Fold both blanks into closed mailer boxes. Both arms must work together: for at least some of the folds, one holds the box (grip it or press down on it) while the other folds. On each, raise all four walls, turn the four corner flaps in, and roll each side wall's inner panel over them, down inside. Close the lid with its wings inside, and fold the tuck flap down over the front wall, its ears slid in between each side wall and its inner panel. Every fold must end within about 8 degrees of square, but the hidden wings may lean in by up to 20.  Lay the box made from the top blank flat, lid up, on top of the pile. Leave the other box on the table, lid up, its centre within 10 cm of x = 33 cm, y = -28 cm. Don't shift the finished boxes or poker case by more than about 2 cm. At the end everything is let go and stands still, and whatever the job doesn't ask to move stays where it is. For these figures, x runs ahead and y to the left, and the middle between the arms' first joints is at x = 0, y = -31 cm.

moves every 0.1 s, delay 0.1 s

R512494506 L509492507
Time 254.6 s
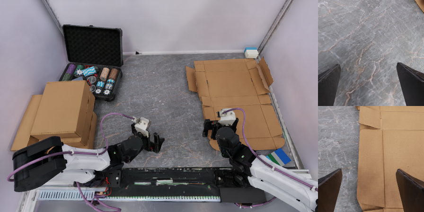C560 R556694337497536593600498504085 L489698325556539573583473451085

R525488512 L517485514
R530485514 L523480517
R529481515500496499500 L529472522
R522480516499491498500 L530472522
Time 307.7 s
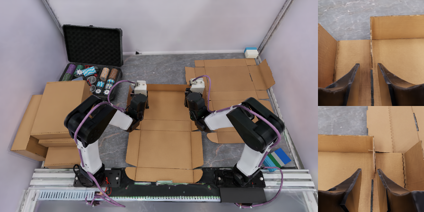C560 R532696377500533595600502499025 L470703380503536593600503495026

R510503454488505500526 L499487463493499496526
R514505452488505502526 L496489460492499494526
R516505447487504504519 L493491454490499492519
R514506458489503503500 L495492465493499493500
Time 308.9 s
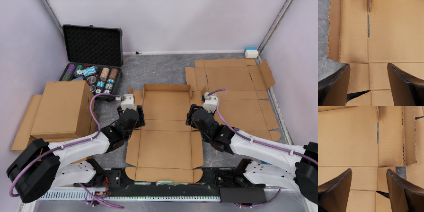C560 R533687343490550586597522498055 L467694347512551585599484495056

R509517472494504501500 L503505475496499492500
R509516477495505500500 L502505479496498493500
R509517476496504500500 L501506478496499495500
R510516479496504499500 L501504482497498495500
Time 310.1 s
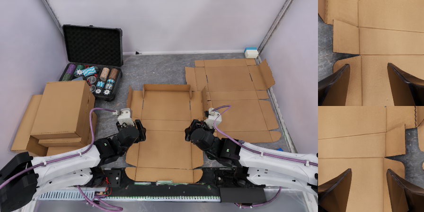C560 R530691327483555582594535497055 L469697332521555581596471495056

R512511497499503494500 L497501499
R512510498500503494500
R511510498500503494500
R511510498500503494500
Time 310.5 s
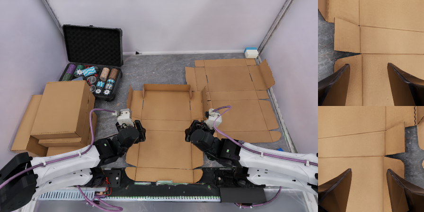C560 R530691326484555582594535496055 L468697331520556581596471496056

R510510498499502494500
R509508498499501495500
R505505499
R502502500
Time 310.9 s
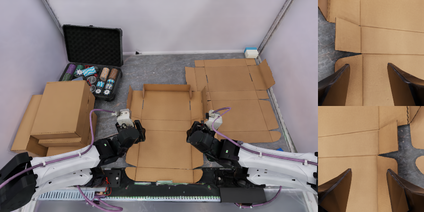C560 R532693326487556582595530494055 L468697331519555581596471497056

hold
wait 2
R499507500501500501500 L500505497
R499515499502500501500 L499510495500500499500
R498521499503500502500 L498514493
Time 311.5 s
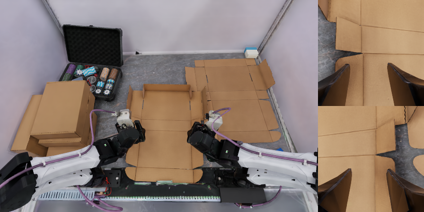C560 R533695326489556582596529494055 L468698330519556581596472497056

R495520500504500503500 L499513494501499497500
R491514503504501506500 L502511499502499496500
R489510505504501507500 L504510502503499496500
R489508505504501507500 L504512504503499496500
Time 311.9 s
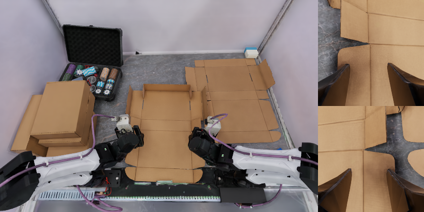C560 R535704324491557582597524494055 L466704327519557580596473497056

R490508505504500507500 L505512505503499496500
R490503504503500507500 L507505505503500496500
R492503501501499505500 L505505502
R497491497498498503500 L500492499
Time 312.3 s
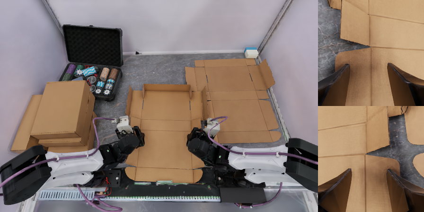C560 R534706326491552585596529493055 L466706329518553583595470498056

R500477496498498503500 L497479498498502500500
R509480506497498502500 L490482508497502500500
R514486518498498503500 L486488521
R509499528498498502500 L488501531498502501500
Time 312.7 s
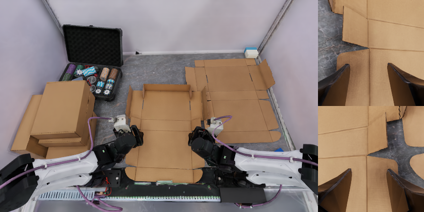C560 R536701327490551585595531492055 L464702330519552583594467499056

R499506530499495501500 L498505532499505500500
R484505530501492504500 L512502533502508496500
R477499534504491508500 L518496537506508493500
R500500500500500500500 L500500500500500500500
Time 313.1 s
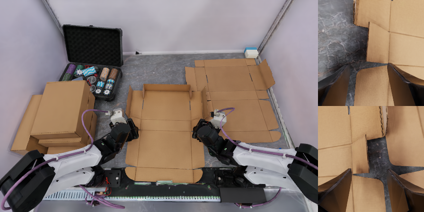C560 R542706335496555584595527487055 L458707337513558580596471505056

R500500500500500500500 L500500500500500500500
R501501493 L497500493
R503504501 L497502497
R502502502 L497505499
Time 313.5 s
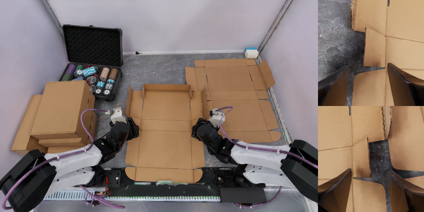C560 R541706336495555584596527488055 L459706338514556581595470505056

L499503500
L499502500
L499502500
L499502500
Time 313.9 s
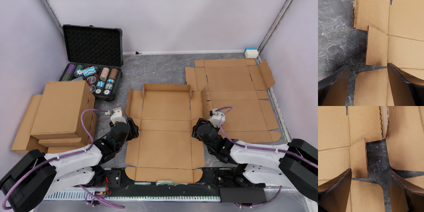C560 R542707336496555583596526487055 L458706338513557581595471505056

hold
hold
R498500500
R498500500
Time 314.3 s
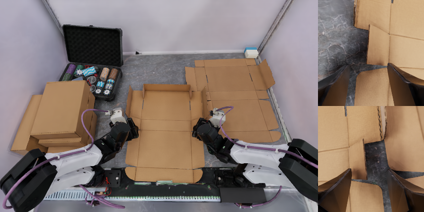C560 R542707336497555583596526486055 L458707337513558581596471505056

R495498503501498502500 L503498505501501499500
R491496507501497504500 L505497510502502498500
R488495510502496505500 L507496514502504497500
R486493512503495506500 L509495517503505497500
R483492512503494506500 L511494516503507497500
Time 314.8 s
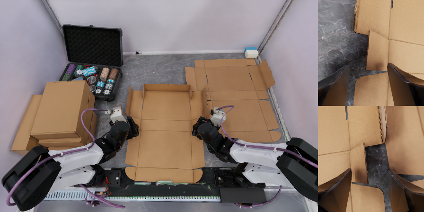C560 R542707338496554584595529486055 L458707340513556582595469506056

R482490512504493506500 L513493517503508497500
R478490510503494502500 L519493512502508501500
R474490508502494497500 L525493508502507506500
R477490506502495497500 L523493504502506506500
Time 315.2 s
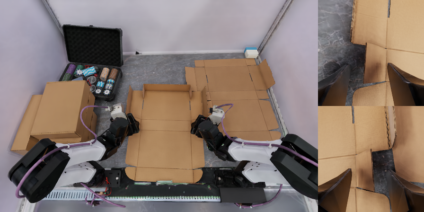C560 R539706341492554584594531489055 L460707344515555582595468503056

R479490504502497495500 L522492503502504507500
R486491504503499493500 L515491504502501507500
R487492504503500492500 L515491505502500508500
R490492504503500494500 L512491506503500506500
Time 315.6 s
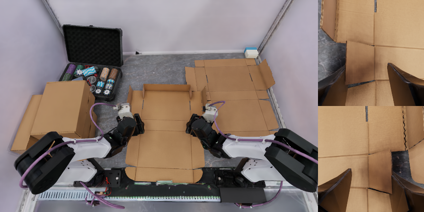C560 R534706341491555583596527493055 L466707343516556581597474499056

R495491503506501493465 L507491505506499506466
R498491502509502492465 L503491503510498506466
R498490501513502491474 L503489503513499507474
R498489502515502491500 L502489503515499507500
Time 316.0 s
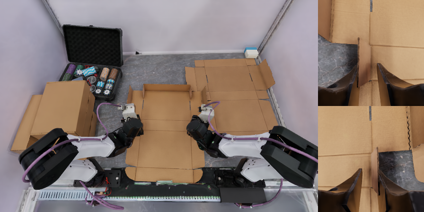C560 R532706340494553584598521493022 L468707343512555583598480498023

R499487504517503492500 L499489503516498508500
R502488503517504492500 L498489503516498508500
R505489501516504491500 L499487503517498508500
R505488501517504491500 L499486504518498507500
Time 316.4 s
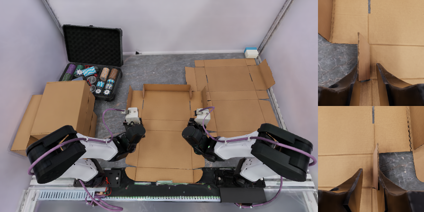C560 R531705340499544590599513495021 L468707342509547588599489496022

R505488501517504492500 L499486503518497507500
R505488500517504492500 L499485503518497507500
R504487500517503492500 L500483503518497506500
R503485500517503493500 L500482503518497505500
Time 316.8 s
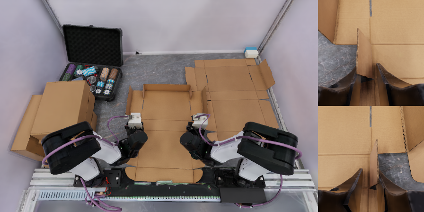C560 R532705339503533594600503496021 L467707341505536593600499495022

R502485501514503495494 L500482504515498503494
R502485501510503498494 L501482504511498500494
R501485501507503501495 L501482505508498498500
R502489500505502501500 L502486503505499498500
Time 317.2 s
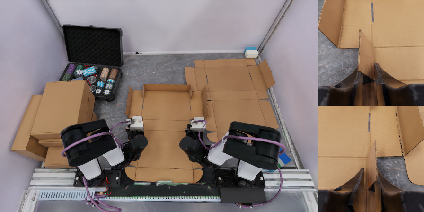C560 R532704340506524597600498495016 L467706342502526596600504497016

R501492499504502500500 L502489501504500499500
R501493499503501500500 L502491501503500500500
R501495498502501500493 L502492501503500499494
R502497499501501500493 L501495500502500500494
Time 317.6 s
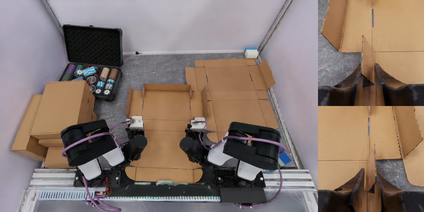C560 R532702340507521598600498493015 L467704342502524597600503497015

R501498499501500500495 L501496500501500499495
L501498500
hold
hold
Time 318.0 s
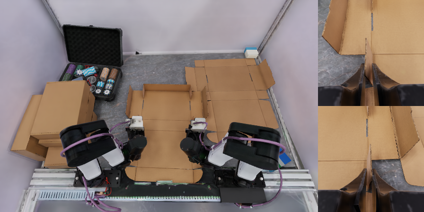C560 R533702339507520598600498493008 L468702342502522598600503497009

L499503499
L499503499
R499500500500500501492 L499503499499500501492
R499500500500500501492 L499503499499500501492
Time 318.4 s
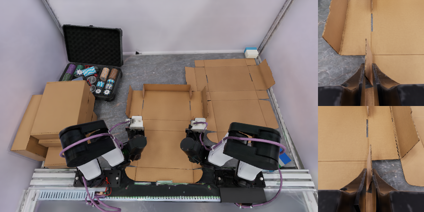C560 R533702339507520598600498493006 L468702343502522598600502497007

L499503499
R504501501 L495503501
R503501501 L496503501
R503501501 L496503500
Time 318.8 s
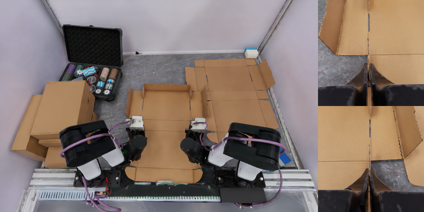C560 R532701339506520598600500494001 L469702342504522598600501496001

R503501500 L497503500
R503501500 L497503500
R502501500 L497503500
R502501500 L497502500
R502501500 L497502500
R502501500 L497502500
L497502500
L498502500
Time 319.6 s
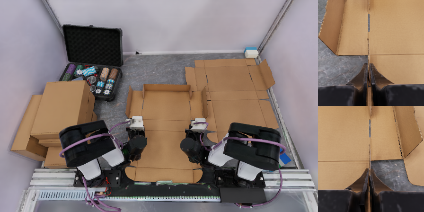C560 R532701339506520598600500494001 L469702342504522598600501496001

R502491502492500499499 L498492502492499501500
R502482504484500500499 L498483503484499501500
R502481503478500500499 L498483502477499501500
R504492499473499500499 L498491498473500501500
R504513492467496496499 L500509492468502504500
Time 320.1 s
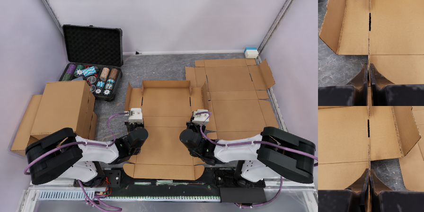C560 R532691342507528596600503491001 L468693345501530595600500499002

R504520489465496497499 L500517489466502504500
R503516489466496499499 L499514488467501502500
R503513489466496500499 L498511488468501501500
R503512488467497500499 L498511487468501500500
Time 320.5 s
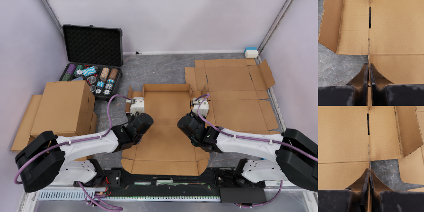C560 R532692343506555583600501492001 L469693345499557582600502499002

R503511488467497501499 L499512487467501500500
R503513487466496500499 L500514487467501500500
R502515486465496500499 L500514487466501500500
R501514486466495500499 L499515486467501500500
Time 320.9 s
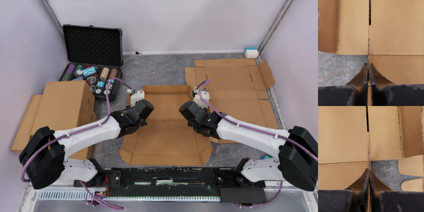C560 R533692343505574567600501491001 L470693345499577564600502500002

R500514485466495500499 L499513485467501500500
R500513485466495501499 L499513485467501500500
R500512485466495501499 L499512485467500500500
R500511485467495502499 L499511485468501500500
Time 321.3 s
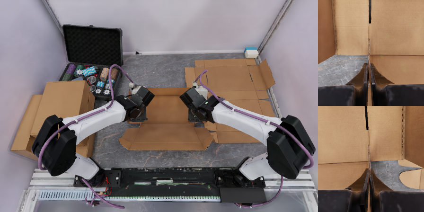C560 R534694343504590544600499492001 L470695344498591541600502501002

R500510485467496502499 L498511484468501499500
R500512484467496503499 L498513483468501499500
R500514484468496503499 L497515484469502499500
R501512484474496503499 L498513484475502499500
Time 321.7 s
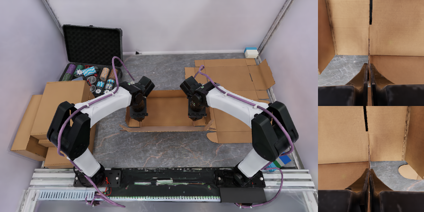C560 R534697343503598519600498493001 L470697344497599516600502504002

R501510485478496503499 L498512486479503499500
R500507487482496503499 L497509488483503499500
R500507492484497502499 L497508493485503499500
R501509494484498502499 L496510496485503499500
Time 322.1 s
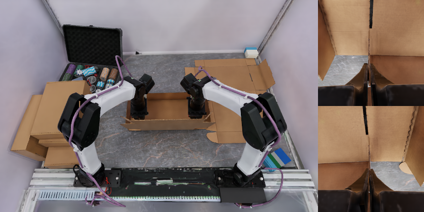C560 R534700341502600506600498494001 L470700342497600502600502504002

R501510495484498502499 L497511496485503499500
R502507494486498502499 L497508495487503499500
R502504494489498502499 L497505494490503499500
R501502493492498502499 L497505494493503499500
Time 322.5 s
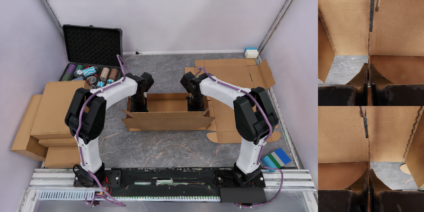C560 R534702342501600496600499495001 L470702343498600493600503504001

R502502492493498501499 L497504493494504499500
R502502493493498501499 L497504494494503499500
R502502493494498501499 L497504494495503499500
R502502494494499501499 L497504495495503500500
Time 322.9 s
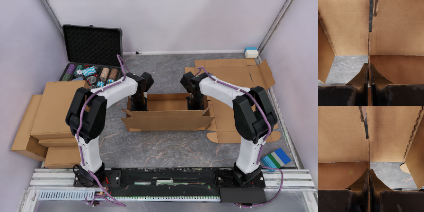C560 R534702342501600494600499495001 L470702342498600491600502503001

R502501495496499501499 L497503495497502500500
R502500496497500500499 L497503496497502501500
R502500496 L497503497
R502500497 L497503498
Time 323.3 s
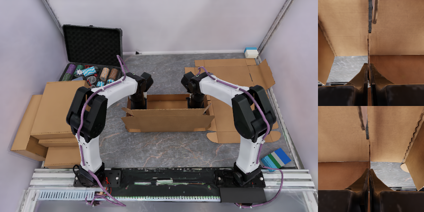C560 R534703341499600491600500496001 L470703342499599488600501502001

R502499499 L497502499
R502500499 L497502499
L497502499
L497502500
L497502499
R501500500500500499524 L497502500500501501525
R502500500500500499524 L497502500500501501525
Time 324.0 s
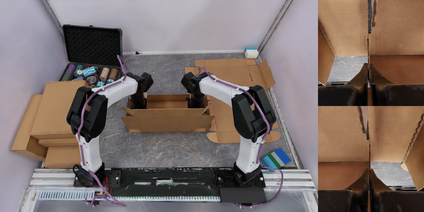C560 R534703340500599489600500496003 L470703341499599487600501501004

R500500501501500500521 L498502500500500501521
R492502506503501503500 L507501503502498497500
R488502507504501504500 L511500504503498495500
R488502507504501504500 L511500504503498495500
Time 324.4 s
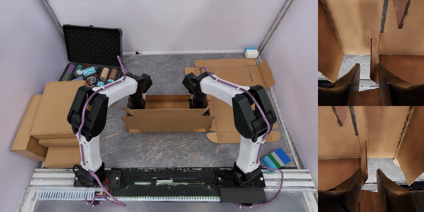C560 R538702338504599487600496497024 L466703340494599485600506499026

R489502507504502504500 L511500505503498495500
R490493511503502504500 L510491510503498496500
R492484513502501503500 L508482514503498496500
R494476515 L507473518502498497500
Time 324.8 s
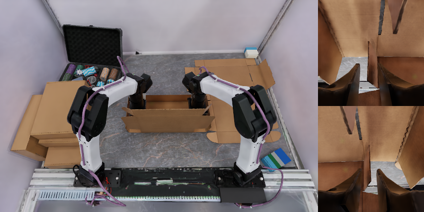C560 R536702341502599490600498497024 L467704341495599486600505499026

R497471515 L506467520
R502472510497500500500 L502467518
R505472507495500499500 L498471513497499501500
R520481508496500499526 L483481512497499502526
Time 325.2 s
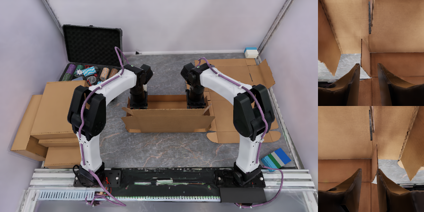C560 R533693349499600495600501496024 L470694349499600492600501501026

R532488508498500499526 L471488512499500502526
R539495507499499498519 L463494512501501501519
R531496503 L471495509
R526496501500497498500 L476495507502503501500
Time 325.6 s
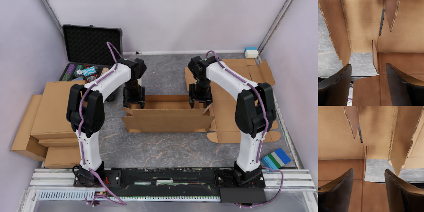C560 R540691353499600495600501493049 L463693352499599490600502504051

R522496500501497499500 L481493507504504500500
R522496500502497499500 L482492509505504500500
R522495502503498499500 L482492509505503500500
R520493504504498499500 L483491510506502500500
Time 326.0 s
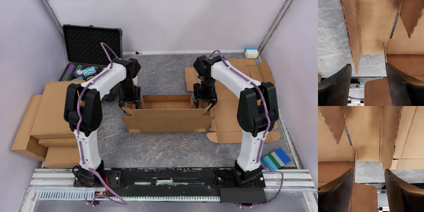C560 R546692353500600494600500494049 L458694354499599489600502503051

R516491504505498500500 L486490509506503500500
R514491504504498500500 L488490508506503500500
R514492503504498500500 L488489509506503500500
R514493503504498499500 L487489509507502500500
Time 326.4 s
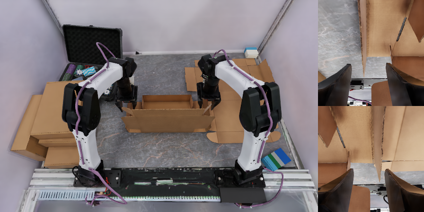C560 R549692355500600495600500495049 L455694355499600490600502502051

R512493503504499499500 L489489508506502500500
R509492501503499499500 L492489506506502500500
R507492500503499500500 L495489505505502500500
R506492499503499500500 L496489504505502500500
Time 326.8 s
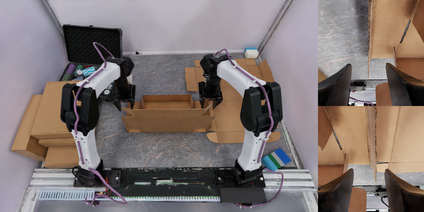C560 R551693356500600496600500495049 L453694356499600491600502502051

R506492499503499500500 L496489504505502500500
R506492499503499500500 L496489504505501500500
R505492499 L497490504504501500500
R503495500 L497494503
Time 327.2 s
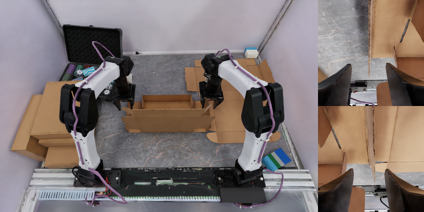C560 R552691356500600498600500496049 L452692357499600494600501501051

L498499501
R501503499
R500503499
R500502499
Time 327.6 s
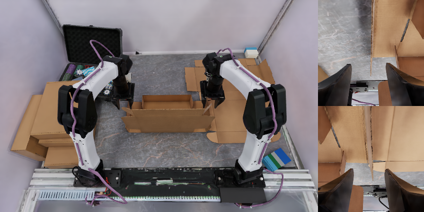C560 R553690356500600499600500496049 L452691357499600496600501501051

hold
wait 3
R499515501 L502514500
R499529501 L504528500
R499541501 L505540500
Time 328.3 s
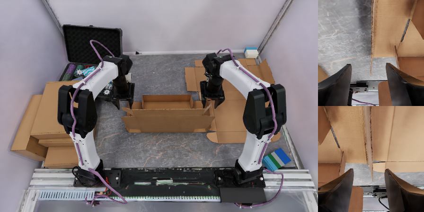C560 R553691355500600499600500496049 L452692357499600496600501500051

R499546503 L507546501
R495535506501500500494 L507536503500500500494
R492522507501500500494 L507525504500499500494
R492510508502500500489 L506514503500499500489
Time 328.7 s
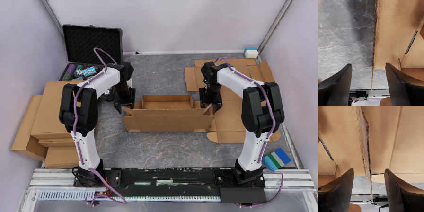C560 R553702354500600497600500496047 L452701357499600496600501501048

R495505506501501500489 L506509501500499500489
R495504503500500500489 L505508498499499501489
R495504502499500500489 L504508497498500501489
R496504501499500500489 L504508496498500501489
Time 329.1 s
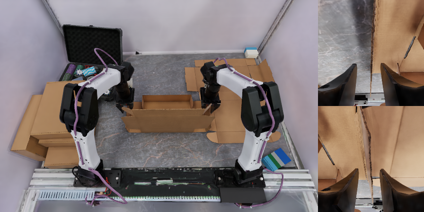C560 R553703356500600499600500496032 L452702358499600498600501501033

R496504501499500500489 L502507496497500501489
R496503502499500500489 L501504497498499501489
R496502502500501500489 L500501499499499500489
R496500503501501500490 L500499500500499500490
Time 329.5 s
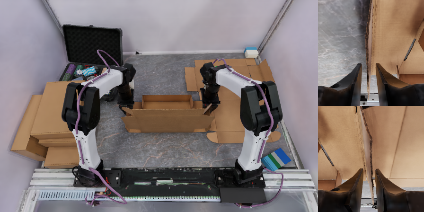C560 R552704355500600498600500497017 L453704357498600495600502501018

R498497503501501500492 L500498501501500500492
R499497503501500500493 L500498501501500500494
R500498503501500500495 L500499501501500500495
R501499500500500500495
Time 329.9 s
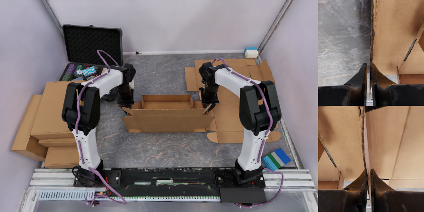C560 R551704356500600499600500496003 L453704357498600495600502501003

hold
hold
hold
R497492499500501500504 L503491500
